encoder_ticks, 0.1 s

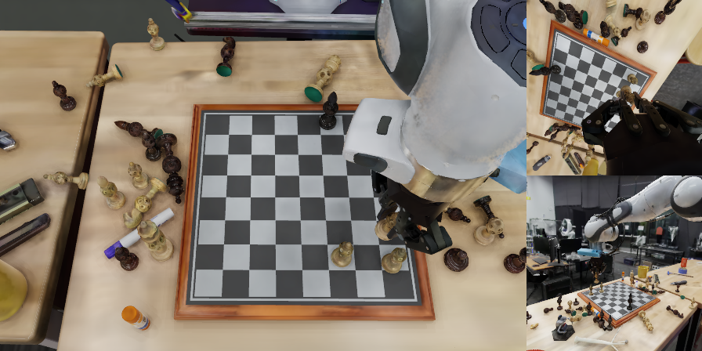R joints 1 20 4 -96 -1 117 73, 651 58 143, -2 0 -100, 92 39 -1, 21. Camera 862 -104 693, -45 0 -89, 0 100 -1
2061,2278,2098,952,2035,3376,2876,21

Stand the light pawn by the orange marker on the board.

2063,2305,2088,934,2032,3434,2921,0
